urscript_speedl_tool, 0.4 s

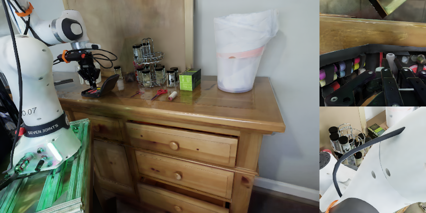R -382 266 867, 3 100 -2, -94 3 35, 11. Camera 335, -4 44 90, 100 10 0

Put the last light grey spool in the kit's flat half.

speedl(in_tool([0.000, 0.002, 0.028, 0.01, -0.01, 0.00]), a=5)
rq_move(255)
